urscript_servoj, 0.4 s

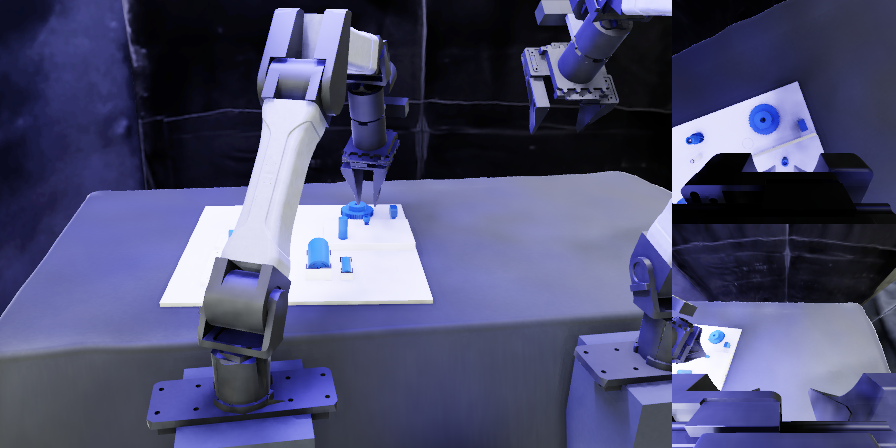R joints 0 73 71 -43 0 1, 330 -249 209, 70 0 -71, -1 -100 -1, 74. L joints -27 132 119 -58 0 0, 433 31 67, 29 -15 -95, -46 -89 0, 28. Camera -576 231 441, 92 -13 -38, -14 -99 0
servoj([-0.0034, 1.2742, 1.2311, -0.7482, -0.0044, 0.0111]) # right
rq_move(0) # right
servoj([-0.4698, 2.3008, 2.0720, -1.0118, -0.0008, 0.0059]) # left
rq_move(160) # left

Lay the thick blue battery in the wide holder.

servoj([-0.4700, 2.3526, 2.0473, -0.9820, -0.0012, -0.0030]) # left
